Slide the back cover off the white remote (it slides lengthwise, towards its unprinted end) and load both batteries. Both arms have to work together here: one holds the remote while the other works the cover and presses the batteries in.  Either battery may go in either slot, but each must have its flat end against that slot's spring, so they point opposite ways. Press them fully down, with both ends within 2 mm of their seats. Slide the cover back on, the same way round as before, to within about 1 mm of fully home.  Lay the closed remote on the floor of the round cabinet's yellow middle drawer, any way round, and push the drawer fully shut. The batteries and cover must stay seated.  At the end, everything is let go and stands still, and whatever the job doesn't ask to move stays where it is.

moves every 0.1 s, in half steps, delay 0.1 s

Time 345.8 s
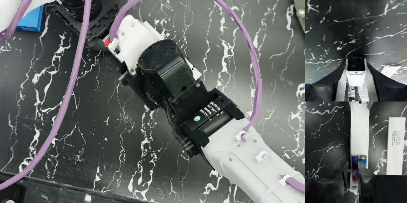C582 R495685289450571549570501571017 L481691306509599491571500571028

R490452519506502501500 L485532495498500511490
R483454524507502503500 L483532496498500511490
R480454527507502505500 L483532496498500511490
R473454533512500506500 L482532494496500511490
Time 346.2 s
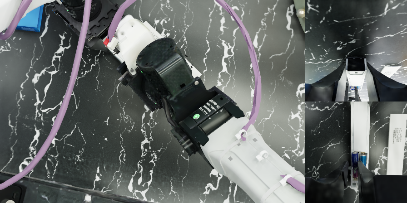C582 R496685288452574547570501571017 L481691306509599491571500571028

R468456538512500508500 L482532494496500511490
R463456543514500509500 L482532494496500511490
R461456544514500509500 L483532496498500511490
R464456541514500509500 L483532496498500511490
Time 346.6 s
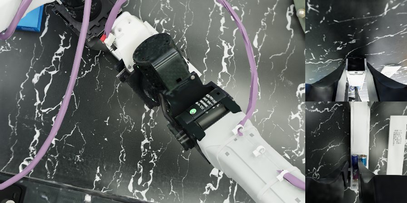C582 R495685289452575546570502571017 L481691306509599491571500571028

R470456538514502509500 L483532496498500511490
R475458534514502509500 L482534494496500511490
R475456532514502509500 L482532494496500511490
R475456532514502509500 L482532494496500511490
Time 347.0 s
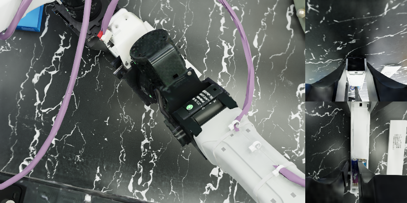C582 R494685290452575545570502571017 L481691306509599491571500571028

R475456532514502509500 L482532494498500511490
R478460530514502507500 L485532495498500511490
R483468522512502508500 L485532495498500511490
R489478513508500506500 L482532494496500511490
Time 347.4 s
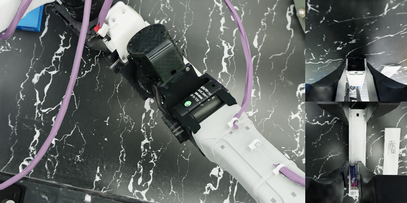C582 R493682293451573548571500571017 L481691306509599491571500571028

R492486508505500505500 L482532494496500511490
R493488504 L482532494496500511490
R495490503 L483532496498500511490
R496492501 L483532496498500511490
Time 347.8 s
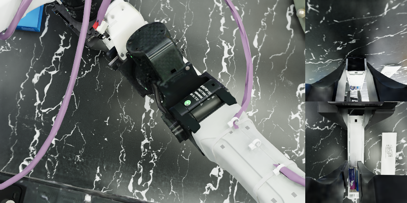C582 R492681294451571550571500571017 L481691306509599491571500571028

R496492501 L483532496498500511490
R498494498 L482532494498500511490
R498494498 L482532494496500511490
R498496498 L482532494496500511490
R498496498 L482532494496500511490
R498496498 L483532496498500511490
R498496498 L485532495498500511490
R498496498 L485532495498500511490
R500496498 L482534494496500511490
L482532494496500511490
L482532494496500511490
L482532494498500511490
R502502498500500500491 L483532496498500511490
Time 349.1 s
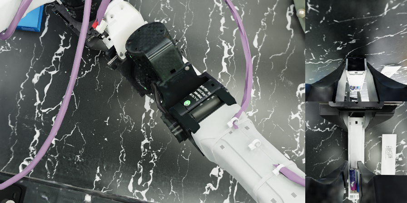C582 R491681295450570550571500570017 L481691306509599491571500571028

R503508495500498500491 L483532496498500511490
R506514490500498500494 L482532494496500511490
R506518490 L482532494496500511490
R513522487 L482532494496500511490
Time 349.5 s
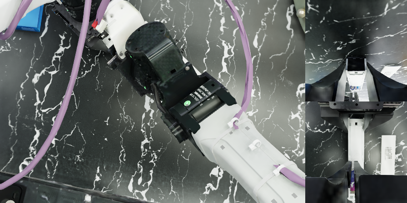C582 R491680295450569551571500570006 L481691306509599491571500571028

R519526483 L483532496498500511490
R519526483 L483532496498500511490
R515522486 L485532495498500511490
R512520489 L482532494498500511490
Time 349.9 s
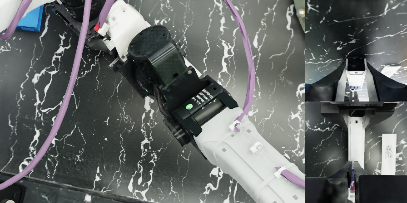C582 R492681294449569552571500570006 L481691306509599491571500571028

R512520489 L482532494496500511490
R514520489 L482532494496500511490
R512518489 L482532494496500511490
R509512494 L483532496498500511490
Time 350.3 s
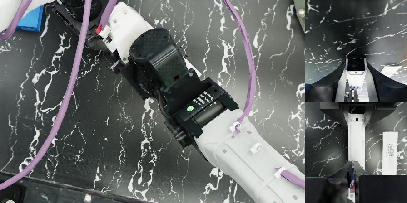C582 R493683293450570551571500571006 L481691306509599491571500571028

R503504497 L483532496498500511490
L485532495498500511490
L482532494498500511490
R505508495499500496500 L478540493497500515490
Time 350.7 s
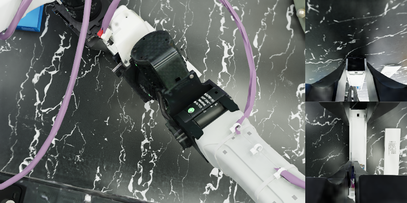C582 R493683292449570550571500571006 L481691306509599491571500571028

R510514491495500495500 L474546494498500517490
R513520487492502494500 L470548496498500517490
R519526483490502490500 L467548499498500519490
R516526482490502490500 L466548502501498520490
R516526482490502490500 L466550502501500520490
R516526482490502490500 L466550502501500520490
R517526484490502490500 L466550502501500520490
R522532479487502489500 L466548502501498520490
R527536473485502487500 L466548502501498520490
R532542468482502486500 L466550502501500520490
R536546461480502484500 L466550502501500520490
R539552456477502481500 L466550502501500520490
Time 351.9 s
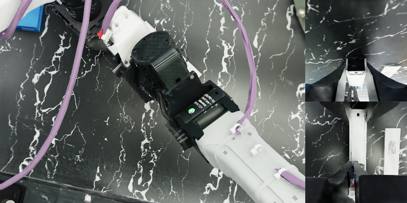C582 R493683292449570550570500571006 L481691306509599491571500571028

R544558451475502479500 L466548502501500520490
R545560453475502479500 L466548502501498520490
R545562453473502480500 L466550502501498520490
R543562455475502479500 L466550502501498520490
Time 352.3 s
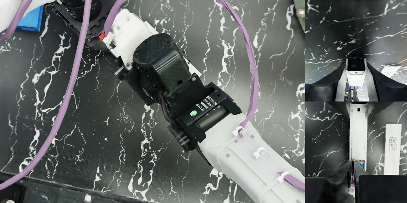C582 R494683291450571549570500571006 L481691306509599491571500571028

R541560456475502479500 L466548502501500520490
R541566456475502481500 L466548502501500520490
R541572454476502483500 L466548502501500520490
R540576452476500483500 L466550502501500520490
R540580452476500483500 L466550502501498520490
R536570459478502484500 L467548501501500520490
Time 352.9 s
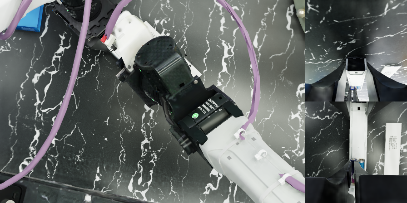C582 R494684291450570550570499571006 L481691306509599491571500571028

R531560466480502486500 L469546501500500518490
R531560466480502484500 L469546501500500518490
R528554471480502486500 L471544498500500518490
R525548474483502488500 L475542498500500516490
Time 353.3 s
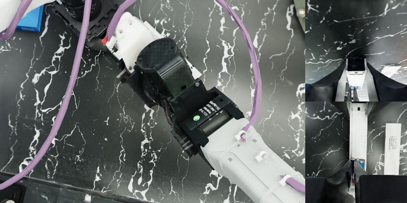C582 R494684290449569551570499571006 L481691306509599491571500571028

R521542477485502489500 L477540497499500515490
R520538481488502491500 L479538497499500515490
R519534483488502492500 L480536494499500513490
R515530486490502494500 L480534494497500513490
R514524489490502494500 L482532494496500511490
R514524489490502494500 L482532494496500511490
R514524491490502494500 L483532496498500511490
R512524491490502494500 L485532495498500511490
R512524489490502494500 L485532495498500511490
R514524489490502494500 L482532494498500511490
R514524489490502494500 L482532494496500511490
R512524491490502494500 L482532494496500511490
R512524489490502494500 L482532494496500511490
R512524489492502494500 L483532496498500511490
R512522491492502494500 L483532496498500511490
R512522491492502494500 L483532496498500511490
R510522490493500495500 L482532494498500511490
R508520492493500495500 L482532494496500511490
R508518492495500495500 L482532494496500511490
R506518492495500495500 L482532494496500511490
R506518492495500495500 L483532496498500511490
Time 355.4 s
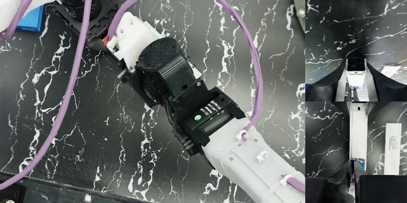C582 R494684290448569550570500572006 L481691306509599491571500571028

R503500497498500498511 L485532495498500511490
R500482500502500500511 L483532496498500511490
R498468502502500500508 L482532494498500511490
R492452508507500503500 L482532494496500511490
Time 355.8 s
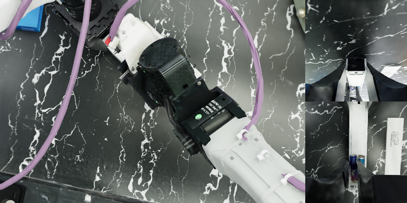C582 R496685289450572549570501571016 L481691306509599491571500571028

R483450516507500505500 L482534494496500511490
R478452521510500506500 L482532494496500511490
R474452529512500508500 L483532496498500511490
R465452537516500509500 L482532494498500511490
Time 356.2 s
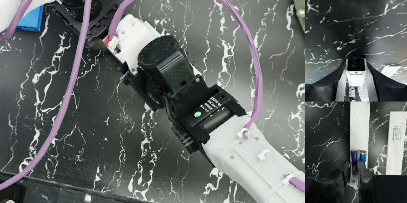C582 R497685288452575545570502572016 L481691306509599491571500571028

R459452544519500510500 L483532496498500511490
R456450549519500512500 L482532494496500511490
R454450551522502514500 L482532494496500511490
R456450551522502516500 L482532494496500511490
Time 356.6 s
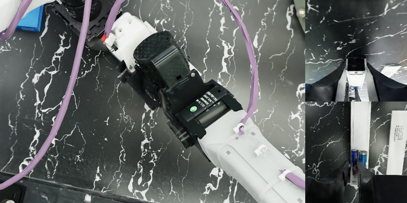C582 R496686288454578543570502572016 L481691306509599491571500571028

R457450547524500515500 L484532493498500511490
R461450546524500515500 L485532495498500511490
R461448546524500515500 L485532495498500511490
R461448546524500515500 L482532494496500511490
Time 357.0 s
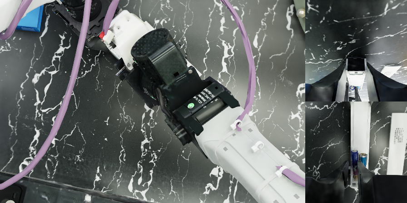C582 R496686288454578542570503571016 L481691306509599491571500571028

R461448544524500515500 L482532494496500511490
R463448543524500515500 L482532494496500511490
R469452542523502513500 L483532496498500511490
R473454535522500514500 L483532496498500511490
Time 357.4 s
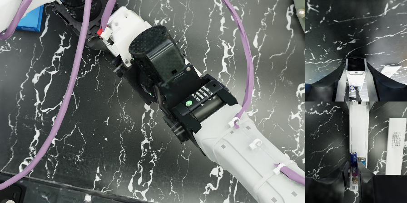C582 R495685291453576545571502571016 L481691306509599491571500571028

R475462524517500511500 L483532496498500511490
R481472515510498510500 L482532494498500511490
R485478507508498506500 L482532494496500511490
R493484504503498505500 L482532494496500511490
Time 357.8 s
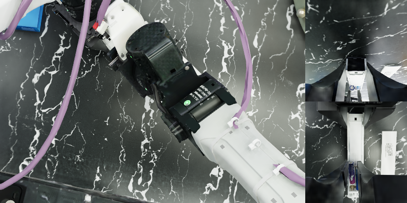C582 R492681294451571550571499570016 L481691306509599491571500571028

R496490499 L482532494496500511490
R497492497 L483532496498500511490
R499494496 L483532496498500511490
R500494498 L483532496498500511490
R500494498 L482532494498500511490
R500494498 L482532494496500511490
R502494498 L482532494496500511490
R502494498 L482532494496500511490
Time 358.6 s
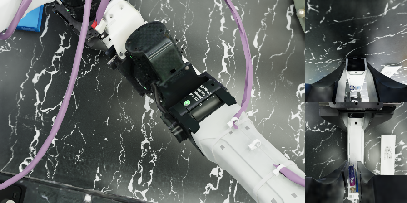C582 R491680295450570551571499571016 L481691306509599491571500571028

L482532494498500511490
R502502498 L485532495498500511490
R504506499 L485532495498500511490
R504506499 L482532494496500511490
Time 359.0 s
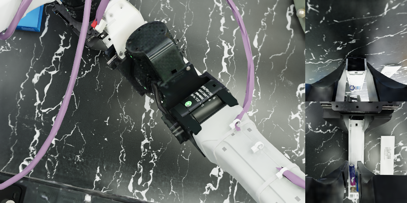C582 R491679295449569551571499571016 L481691306509599491571500571028

R504506499 L482532494496500511490
R500518500498500498492 L482532494496500511490
R498526498498500498492 L483532496498500511490
R498528498498500498494 L483532496498500511490
R500534498 L483532496498500511490
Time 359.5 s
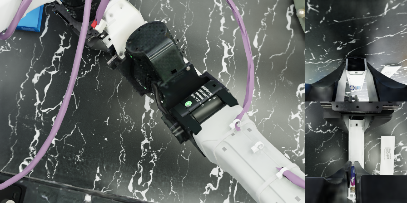C582 R491679295449569551571499571007 L481691306509599491571500571028

R502540498 L482532494496500511490
R501540496 L482532494496500511490
R506542490 L482532494496500511490
R513546485495500495500 L485532495498500511490
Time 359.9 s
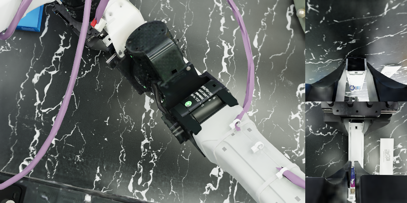C582 R490678296448568552571499571007 L481691306509599491571500571028

R518548481492500494500 L485532495498500511490
R520544479495500495500 L485534495498500511490
R517538484495500495500 L483532496498500511490
R513534487 L481532496498500511490
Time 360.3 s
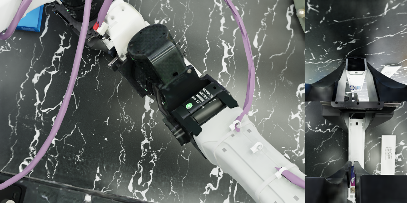C582 R491681294449569551571499571007 L481691306509599491571500571028

R508524492 L482532494496500511490
R508522492 L482532494496500511490
R508522492 L482532494496500511490
R508522492 L483532496498500511490
R506520492 L483532496498500511490
R505516495 L485532495498500511490
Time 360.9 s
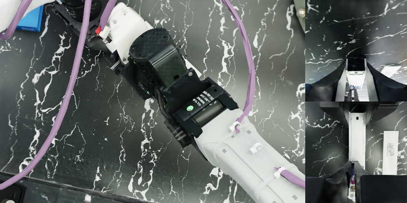C582 R492682293450570550571500571007 L481691306509599491571500571028

R502510500 L482532494496500511490
R502508500 L482532494496500511490
R502508498 L482532494498500511490
R502508498 L483534496498500511490
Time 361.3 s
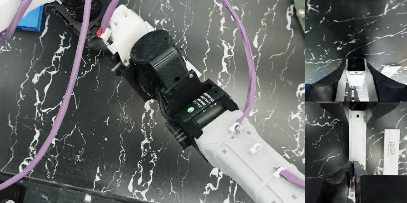C582 R493683293450570551571500571007 L481691306509599491571500571028

R502508498 L483532496498500511490
R502508500 L482532494496500511490
R502508500 L482532494496500511490
R502506500 L482532494496500511490
R502506498 L483532496498500511490
R502506498 L485532495498500511490
R502506498 L485534495498500511490
R502506500 L482532494498500511490
R502506500 L482532494496500511490
R502506500 L482532494496500511490
R502506498 L482532494496500511490
R502506498 L483532496498500511490
R503506497 L483532496498500511490
R503506497 L483532496498500511490
R506512492495500497500 L478540495497500513490
R511518487492500494500 L473546492498500517490
R514524482490502492500 L472548496498500517490
R519530477488502491500 L469548499498500519490
R517530478488502491500 L466548502501498520490
R519530477488502491500 L466550504501500520490
R517530478488502491500 L466550502501500520490
R520530479488502491500 L466550502501500520490
R525534474485502489500 L466548502501498520490
R530540469483502488500 L466548502501498520490
R534544461480502484500 L466548502501498520490
R539550456478502483500 L466550502501500520490
R544556449475502481500 L466550502501500520490
R547558446473502480500 L466548502501500520490
R551562443473502480500 L466548502501500520490
R554564439470502478500 L466550502501498520490
R554564439470502478500 L466548502501498520490
R554564439470502478500 L466548502501498520490
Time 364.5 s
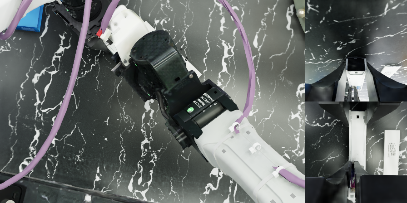C582 R492683293449570551570499571007 L481691306508599491571500571028

R553568437470502478500 L466548502501500520490
R553574435473502480500 L466548502501500520490
R555578434473500480500 L466548502501500520490
R554582432473500480500 L466548502501500520490
R548572440473500481500 L467548501501500520490
R543562447476502483500 L469546501500500518490
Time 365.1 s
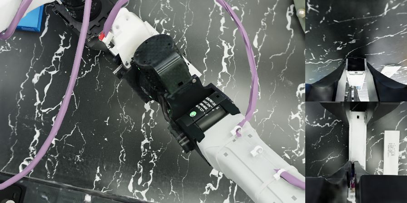C582 R492683293448567552570499571007 L481691306508599491571500571028

R543564447473502481500 L469546501500500518490
R540556452476502483500 L471544500500500518490
R537550457478502484500 L475542498500500516490
R536546459478502486500 L477540497499500515490
R532540462481502488500 L479538497499500515490
R531536464483502488500 L478536495499500513490
R528532469485502489500 L482534494497500513490
R526528471486502491500 L482532494496500511490
R528530469485502489500 L482532494496500511490
R528530469485502489500 L483532496498500511490
R528530469485502489500 L485532495498500511490
R528530469483502489500 L485532495498500511490
R528530469483502489500 L482532494498500511490
R528530469486502491500 L482532494498500511490
R528530469485502489500 L482532494496500511490
R528530469485502489500 L482532494496500511490
R528530469485502489500 L482532494496500511490
R523526474486502491500 L483532496498500511490
R518524480486502491500 L483532496498500511490
R513520485486502493500 L483532496498500511490
R508516490488502492500 L482532494498500511490
R510516490488502492500 L482532494496500511490
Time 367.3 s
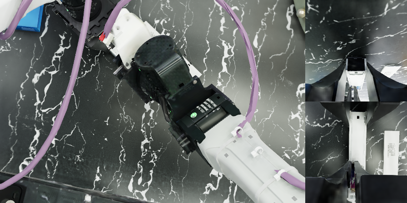C582 R492683293448567552570499572007 L481691306508599491571500571028

R507514494490502494500 L482532494496500511490
R503512495491500496500 L482532494496500511490
R502510498493500495500 L482532494498500511490
R500508500493502495500 L483532496498500511490
